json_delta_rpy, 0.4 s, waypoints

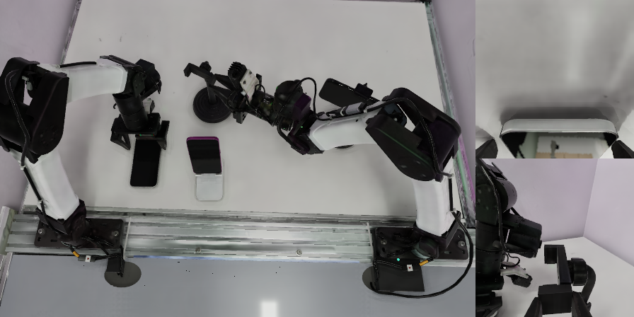R 317 83 189, 44 90 1, 90 -44 7, 24. L 237 276 16, -27 -5 -96, 0 -100 5, 94. Camera -143 17 886, 37 2 -93, 3 -100 -1

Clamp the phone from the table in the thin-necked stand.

{"right": {"rotation": {"roll": 0.1, "pitch": 0.0, "yaw": 0.0}, "grip": 0.14}, "left": {"position": {"x": 0.1, "y": -0.1, "z": -0.1}, "rotation": {"roll": 0.1, "pitch": 0.0, "yaw": 0.2}, "grip": 0.96}}
